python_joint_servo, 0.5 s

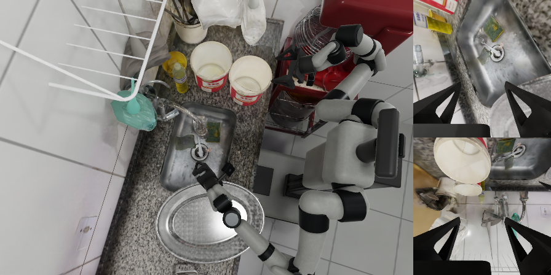R joints 49 75 127 -138 15 -68 -78, 273 -256 355, 78 -1 -63, 1 100 0, 89. L joints 1 61 -8 -134 -26 -9 -51, 456 119 102, 43 -55 -71, -63 38 -68, 89. Camera 401 246 1197, 7 -24 -97, -97 -22 -1
right.servo_j([0.858, 1.307, 2.214, -2.403, 0.263, -1.194, -1.363])
right.gripper.move(0.089)
left.servo_j([0.014, 1.073, -0.133, -2.335, -0.461, -0.150, -0.899])
left.gripper.move(0.089)

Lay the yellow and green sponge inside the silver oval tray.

left.servo_j([-0.140, 0.578, -0.506, -2.088, -0.634, 0.335, -1.110])
